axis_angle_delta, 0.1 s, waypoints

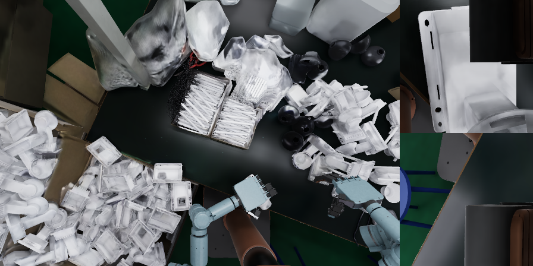R 298 -238 239, -77 5 -63, -60 27 75, 124, tips -77 -50 122, -116 -189 105, -91 -202 100, -14 -81 62, 5 -92 53. L 284 15 140, -37 -4 -93, 70 -66 -25, 77, tips -73 66 113, -93 163 114, -63 160 113, -12 82 61, 8 92 53. Camera 499 264 1082, 7 0 -100, 1 -100 0

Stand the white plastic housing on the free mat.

right position: 0.0 0.0 0.0; rotation: 0.38 -0.89 -0.25 0.5; gripper: 12.4; thumb: 0.0 0.1 0.0; index: 0.0 0.0 0.0; middle: 0.0 0.0 0.0; little: 0.0 0.0 0.0
left position: -2.5 -7.0 0.2; rotation: -0.02 0.01 -1.00 16.4; gripper: 7.5; thumb: -0.2 0.0 0.0; index: 0.0 0.1 0.0; ring: 0.0 0.0 0.0; little: 0.0 0.0 -0.1
